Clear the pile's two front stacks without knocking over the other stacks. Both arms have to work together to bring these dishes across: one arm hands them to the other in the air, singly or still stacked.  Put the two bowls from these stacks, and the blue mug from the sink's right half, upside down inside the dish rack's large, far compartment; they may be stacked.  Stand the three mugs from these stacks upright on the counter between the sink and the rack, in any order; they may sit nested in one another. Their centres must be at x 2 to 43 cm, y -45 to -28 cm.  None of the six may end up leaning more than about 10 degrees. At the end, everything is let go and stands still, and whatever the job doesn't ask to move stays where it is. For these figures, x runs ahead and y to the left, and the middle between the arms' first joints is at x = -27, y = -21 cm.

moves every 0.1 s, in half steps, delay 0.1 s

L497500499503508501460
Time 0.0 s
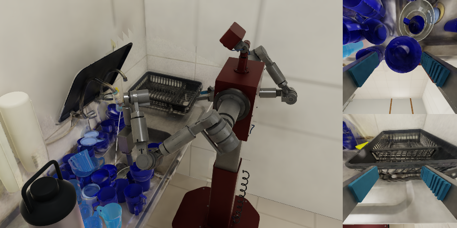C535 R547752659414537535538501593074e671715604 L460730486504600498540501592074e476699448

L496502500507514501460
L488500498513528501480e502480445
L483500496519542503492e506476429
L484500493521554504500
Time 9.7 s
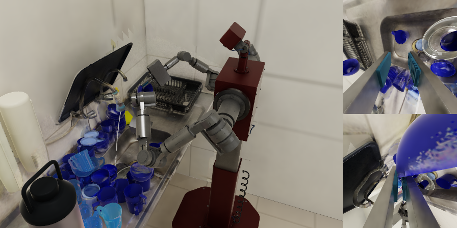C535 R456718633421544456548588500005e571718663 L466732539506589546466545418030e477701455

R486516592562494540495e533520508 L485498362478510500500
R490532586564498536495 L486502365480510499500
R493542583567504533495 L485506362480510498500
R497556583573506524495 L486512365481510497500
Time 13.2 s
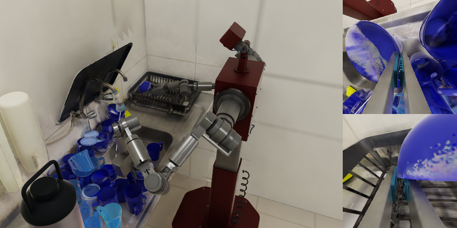C535 R453762683410540520527513596009e585733654 L460746477515597516451522416002e486696420

R520502496498500484500 L503466581512496504498
R529490492496500491500e519490531 L506478605515496505498
R534478488498500494500e529496529 L507488624516494507498
R528466489490500497500 L510496630516494507498
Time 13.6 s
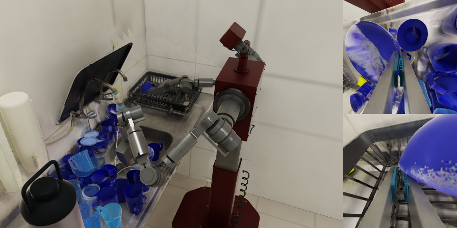C535 R458760681415548519528512595009e586730659 L461741496512596526454528416002e481698430

R515454483477500501500 L509498628516494508498
R497444476459500500521 L507500629515494509498
R483436470444500499521 L510500630515494509498
R485426457433502495506 L510500632517492510498
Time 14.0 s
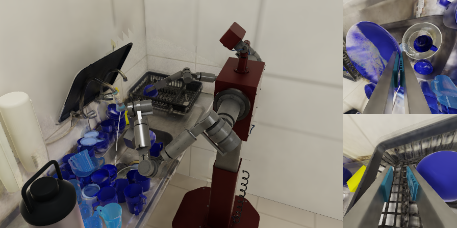C535 R459749676415552504528539588029e585726665 L463740528502592539456536417002e479704448

R491426445427504491500 L510500630517492510498
R506422429426506487500 L512500629519492510498
R520420416428506482500 L511498627519490510498
R531424405431506479500 L511494627522488511498
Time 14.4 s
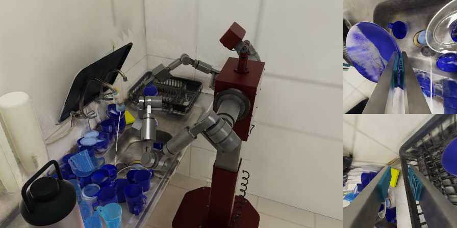C535 R460732663420556478539576552029e577720668 L465740556492586551460544420002e481710465

R538426396434508477500 L512490631524488512498
R541434393438512475500 L509490613521490509498
R541440388441514472500 L509490596520492507498
R536452382446518472500 L507490566516494507498
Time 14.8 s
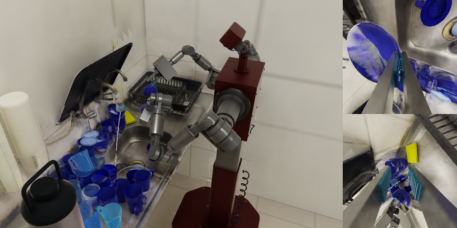C535 R469717640428555458558581506029e571718663 L466737581481575564463554425003e487714478

R530460378447520472500e469518439 L505492539510496504498
R516476375451528470500e463518420 L501496519e524518521
R501492370457534468500 Le519516516
R491506387466532470500
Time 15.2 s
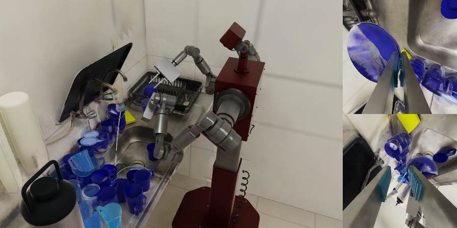C535 R472711617429553454570564467029e565720652 L467737586479571567463557427003e490717482

R481514406474532474500
R483514436484522483500
R485512463492514490500
R493508483496508495500e496496502
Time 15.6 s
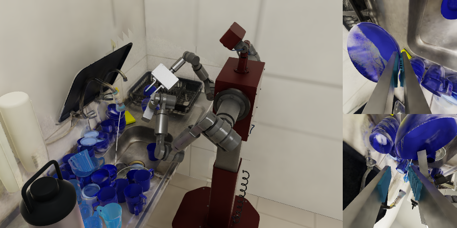C535 R468713599429557458569544443029e560721637 L467737586479571567463557427003e491718483

R501502493e499496513 Le507504508
Le507504508
hold
hold
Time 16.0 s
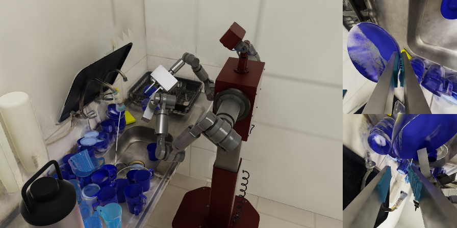C535 R468714597429557459569543441029e560721637 L467737586479572567463557427003e492719483

hold
R494508502499498498500
R488516503497496499500
R479526506494496502500
R471536509494496500500e514508523
R473534509e508502525
